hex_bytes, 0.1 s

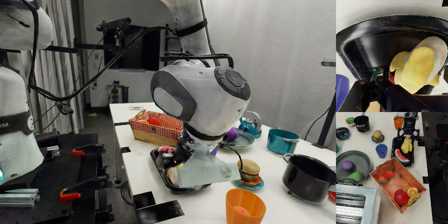R 42 305 453, -19 83 52, -96 -4 -28, 79. Camera 349, 1 27 96, 100 -5 0

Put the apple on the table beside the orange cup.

7DA7FB74980180980B1CA
